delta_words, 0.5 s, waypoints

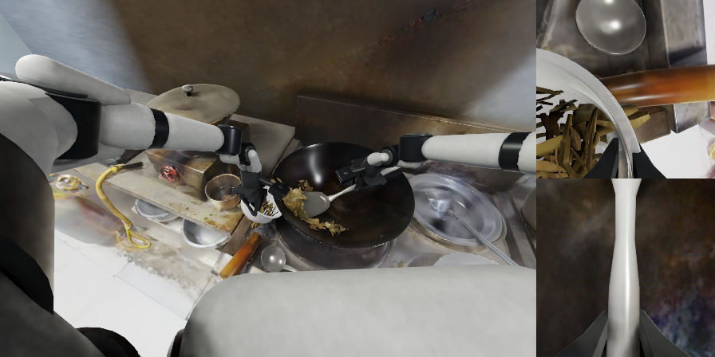R 287 533 453, -14 98 11, -28 -15 95, 15. L -54 502 336, 3 91 -41, -54 -33 -78, 7. Base. Camera 678, -2 73 68, 100 3 0

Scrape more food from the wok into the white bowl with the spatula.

R left 6 up 2 away 1 ccw 1 tipleft 1 close 15 L left 2 away 5 tipaway 0 close 7 B500500500
